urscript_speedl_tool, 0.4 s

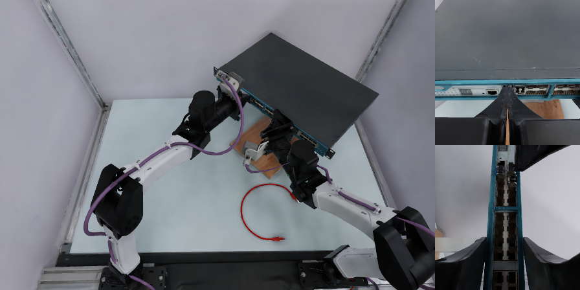R 156 632 529, -40 -3 91, 3 -100 -2, 42. L 73 600 592, 71 -3 70, 70 6 -71, 0. Camera 925, -2 83 56, 100 3 0

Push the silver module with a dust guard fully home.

speedl(in_tool([0.000, 0.000, 0.000, 0.00, 0.00, 0.00]), a=5) # right
rq_move(152) # right
speedl(in_tool([0.040, 0.001, -0.033, 0.00, 0.04, 0.00]), a=5) # left
rq_move(255) # left
